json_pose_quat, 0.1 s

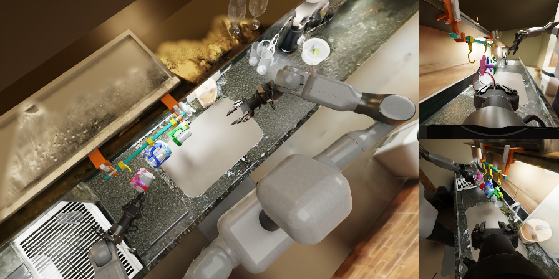R 389 -187 267, 20 67 -71, 96 -28 1, 49. L 375 303 190, 41 -89 -21, -91 -41 -2, 8. Camera 132 133 1272, 23 -18 -96, -62 -79 0
{"right": {"position": [0.389, -0.187, 0.267], "rotation": [0.225, -0.739, -0.557, -0.306], "gripper": 0.049}, "left": {"position": [0.375, 0.303, 0.190], "rotation": [0.335, 0.652, -0.425, 0.531], "gripper": 0.008}}

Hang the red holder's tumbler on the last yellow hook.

{"right": {"rotation": [0.226, -0.739, -0.557, -0.306]}, "left": {"position": [0.383, 0.303, 0.195], "rotation": [0.336, 0.653, -0.411, 0.541], "gripper": 0.000}}
